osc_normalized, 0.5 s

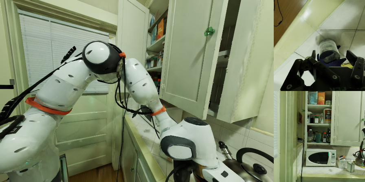R 434 -475 40, 9 -26 -96, 93 36 0, 83. Camera 59 -418 496, 71 69 -13, 70 -71 7

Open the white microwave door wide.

[-0.003, 0.008, 0.021, 0.000, 0.000, 0.000, -0.85]
